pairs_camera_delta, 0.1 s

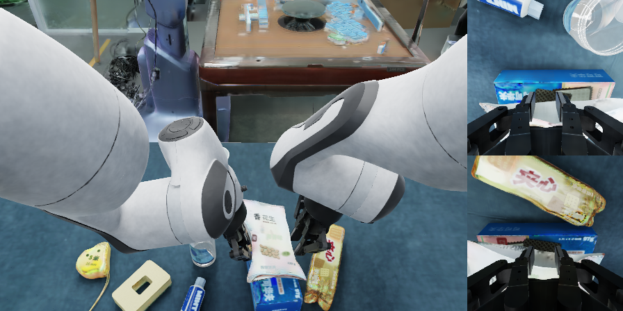R 135 177 733, -28 73 63, 11 67 -73, 28. L 22 187 726, 30 69 66, -11 -66 74, 28. Camera 747, -1 -73 -68

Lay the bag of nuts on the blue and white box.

R: position x=-2 y=+27 z=+12 rotation rx=+0.0 ry=-0.3 rz=-0.1 grip=+1 | L: position x=+8 y=+27 z=+12 rotation rx=+0.4 ry=+0.2 rz=-0.3 grip=+1
